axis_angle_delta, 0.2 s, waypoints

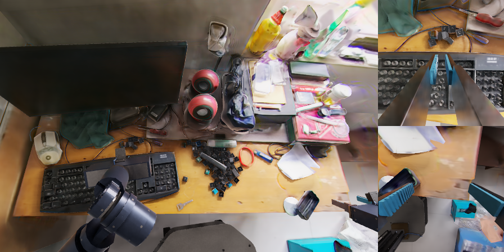R 301 -441 79, 29 -1 -96, -1 -100 1, 91. L 520 291 55, 41 1 -91, 6 -100 1, 13. Camera 386 182 735, 32 -15 -93, -12 -99 12

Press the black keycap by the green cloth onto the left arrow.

right position: 0.0 0.0 0.0
left position: 2.4 0.9 0.0; rotation: 0.03 0.02 -1.00 2.6; gripper: 2.4
